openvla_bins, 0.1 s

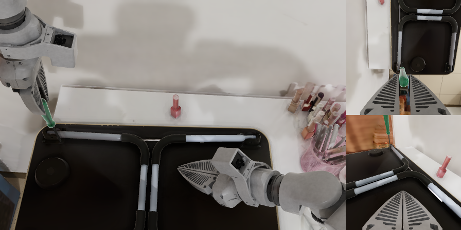R 26 131 886, -69 -3 72, 49 -75 44, 0. L -271 -22 782, -8 54 84, -2 84 -54, 24. Camera 856, 0 -50 -86

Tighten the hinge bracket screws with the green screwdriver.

128 128 128 128 128 128 0 128 128 128 128 133 139 0
